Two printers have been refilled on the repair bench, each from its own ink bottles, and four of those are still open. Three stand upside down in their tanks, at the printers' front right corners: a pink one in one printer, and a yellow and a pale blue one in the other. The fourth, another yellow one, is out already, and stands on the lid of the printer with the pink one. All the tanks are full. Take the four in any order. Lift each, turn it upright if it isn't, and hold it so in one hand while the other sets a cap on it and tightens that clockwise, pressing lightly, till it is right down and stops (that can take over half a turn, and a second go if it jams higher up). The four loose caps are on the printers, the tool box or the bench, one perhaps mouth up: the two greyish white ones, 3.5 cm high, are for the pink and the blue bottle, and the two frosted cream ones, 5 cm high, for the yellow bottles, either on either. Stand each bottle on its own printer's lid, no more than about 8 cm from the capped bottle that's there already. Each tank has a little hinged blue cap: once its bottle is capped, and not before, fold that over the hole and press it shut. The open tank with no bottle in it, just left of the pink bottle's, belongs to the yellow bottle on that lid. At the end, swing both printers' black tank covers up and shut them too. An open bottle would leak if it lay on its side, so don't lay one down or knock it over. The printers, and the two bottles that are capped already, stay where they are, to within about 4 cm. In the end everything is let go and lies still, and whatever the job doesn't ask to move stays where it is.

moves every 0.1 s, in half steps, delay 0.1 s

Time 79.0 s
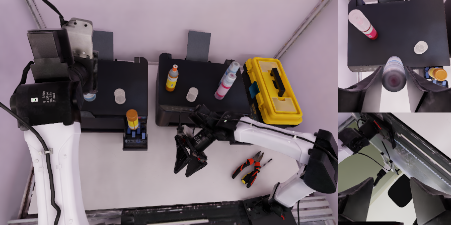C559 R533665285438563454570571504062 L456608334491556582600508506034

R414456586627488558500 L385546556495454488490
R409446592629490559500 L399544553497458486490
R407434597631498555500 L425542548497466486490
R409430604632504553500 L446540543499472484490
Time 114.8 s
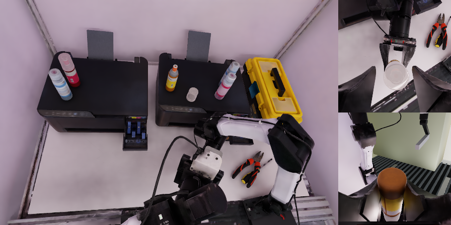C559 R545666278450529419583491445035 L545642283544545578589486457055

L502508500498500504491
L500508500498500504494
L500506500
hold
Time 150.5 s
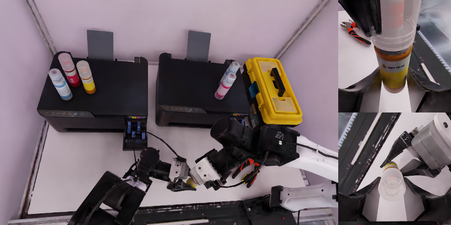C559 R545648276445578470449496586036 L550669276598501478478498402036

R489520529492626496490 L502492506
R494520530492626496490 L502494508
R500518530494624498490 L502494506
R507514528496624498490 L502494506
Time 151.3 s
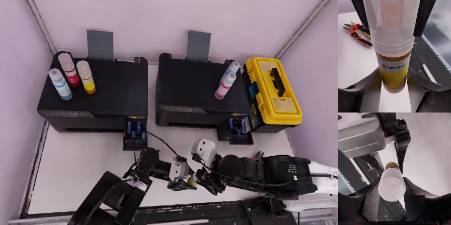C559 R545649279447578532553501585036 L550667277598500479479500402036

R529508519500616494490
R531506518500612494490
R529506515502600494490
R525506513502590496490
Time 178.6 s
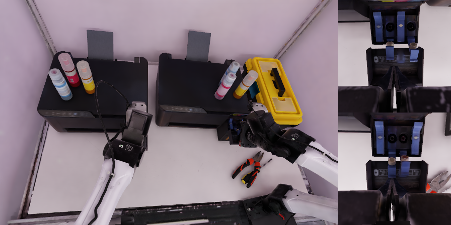C559 R596670322500579561600499502000 L494665312499579562600498505000

R502500492 L488514493
R502500492 L488514491
R502500492 L488516491
R502500492 L488516491
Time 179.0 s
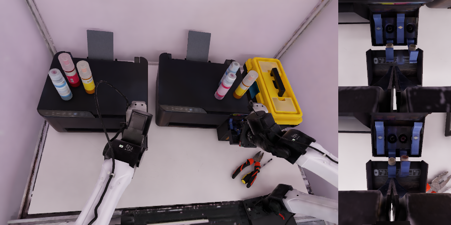C559 R596670322499579562600499502000 L494665312498578562600498505000

R500502494 L490514492
R500502494 L492506496
R500504494 L496500500
R500502494
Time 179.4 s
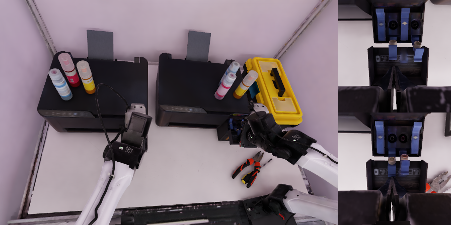C559 R596669322499579562600500502000 L493667311497579562600500506000

R502502494
R502502494
R500504494
R500502494
R502502496
R500502496
hold
R498500504506500500500 L502500506508500500500
R496500510516500501500 L501500514516500501500
R495498516524500501500 L501498518526500501500
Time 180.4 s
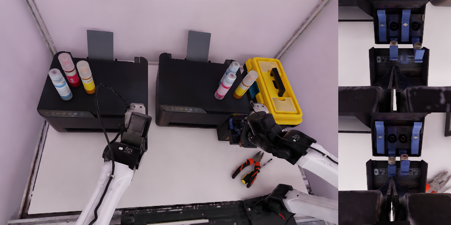C559 R596669322499578563600499502000 L492667311496578563600500506000

R497498520530500502500 L503490524532500502500
R499496522528502501500 L503484526532500502500
R499494522526502499500 L503478526530502502500
R499488524520500499500 L507474524522504501500
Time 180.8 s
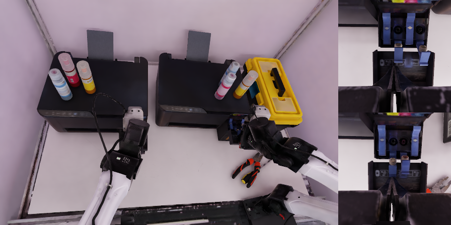C559 R595669323498571571600500503000 L491668313494570571600500508000

R499482526516500499500 L511470523516504501500
R499478526514500501500 L511470519510504501500
R498476530512500501500 L509474518506504500500
R498472532510500501500 L511472519
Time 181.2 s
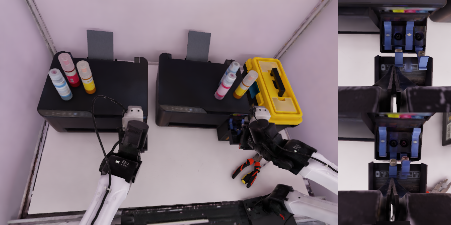C559 R595669323498569573600499504000 L490667314494566575600500508000

R498468538510502502500 L511468527502504498500
R496464542508502502500 L510466531
R495460550508502502500 L510468537
R495456556510504504500 L510474537498504498500
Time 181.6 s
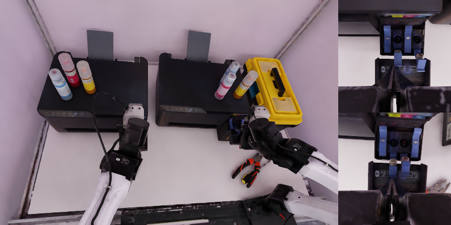C559 R595669323497571571600498506000 L491665316494566575600501507000

R495452562512504507500 L508480534496504498500
R494450570516506507500 L510480535494504498500
R492448576518506507500 L510484535494504496500
R492448584520508507500 L510486533492504496500
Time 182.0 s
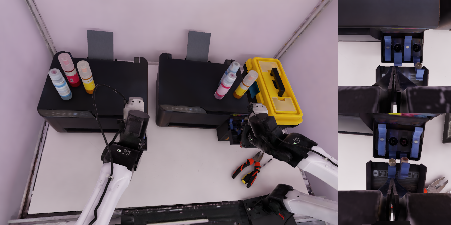C559 R596669323497576565600497508000 L490663320494568573600501508000

R490450586520508509500 L510490533490506496500
R488454581518506509500 L510492531490506496500
R486460575515504511500 L511496529488506495500
R486462571513504511500 L511498527488504495500
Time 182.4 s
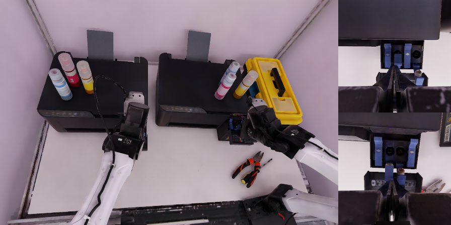C559 R597669328500578563600496506000 L490663323494571570600501507000

R487464567516504509500 L511496523490504496500
R489466566516504507500 L511498521492504496500
R491470562516504507500 L511500521494504496500
R493470560516504507500 L511500521496504498500
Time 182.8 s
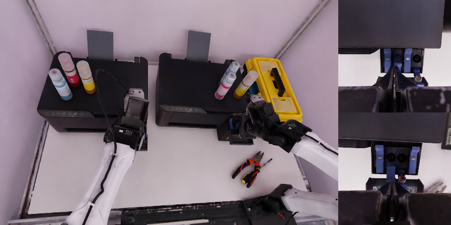C559 R596669330499580560600497505000 L490664325494574567600501508000

R493468558518506507500 L511498519
R493466556520506505500 L511494517
R495464554522506505500 L511488515
R495464554522506505500 L509488514
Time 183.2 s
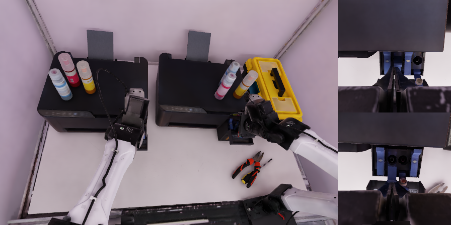C559 R596670331499581559600498506000 L490666326494576565600501507000

R495464554522506505500 L511488515
R495464554522506505500 L511488515
R495464552522506505500 L509488514
R496468546520504505500 L507490512
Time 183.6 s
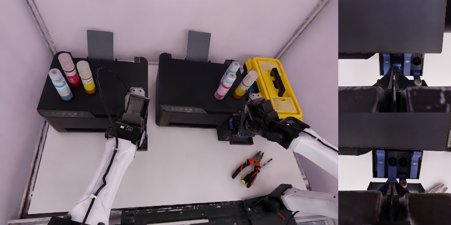C559 R595669332499581559600498505000 L491665327495576565600501507000

R496472538518504505500 L506494506
R494480530516502505500 L504496504
R493490516510500502500
R494498504
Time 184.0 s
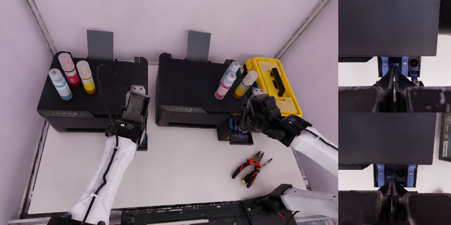C559 R596665338499576565600499503000 L491664328496576565600501506000

R496502498
R496506494
R498508492
R498508492
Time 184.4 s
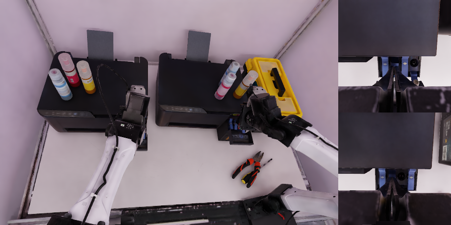C559 R595665339498574567600500503000 L491664328496576565600501506000

R500508492
R500508492
R500508492
R500508492
R500508492
R500508492
R500508492
R500508492
R500508492
R500506494
R500502496
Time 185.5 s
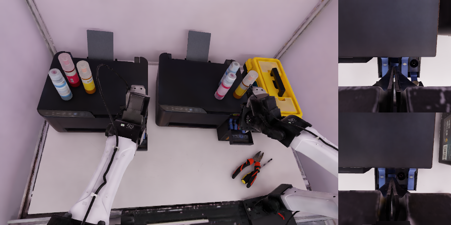C559 R595665339499574567600499503000 L491664328496575566600500506000

hold
R498508500 L500506502496500498500
R498516504500500502500 L498510504494500498500
R496522506 L498518506492500498500
R494526510 L496528504490500499500
R494526510 L494536496488500499500
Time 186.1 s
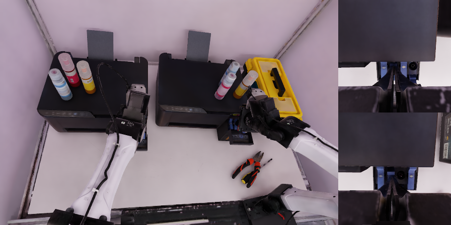C559 R596667338499575566600499503000 L492665329497576565600500506000

R496532504498500502500 L495542488486500501500
R502540490490500498500 L491546472482500503500
R509550472480498493500 L490550457476500503500
R518564455471498489500 L487560439468500504500
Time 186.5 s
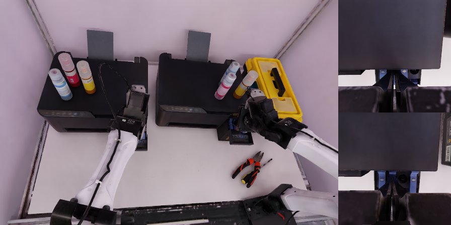C559 R595668339498573568600500503000 L492668330497578563600500506000

R525576439461496486500 L484572421460500506500
R532588424453496482500 L483582407452500508500
R537600410445496479500 L479596391443500509500
R541606404441496477500 L480602385437500509500
R545612394437496475500 L478610377433502511500
R545608394437496475500 L478610377433502511500
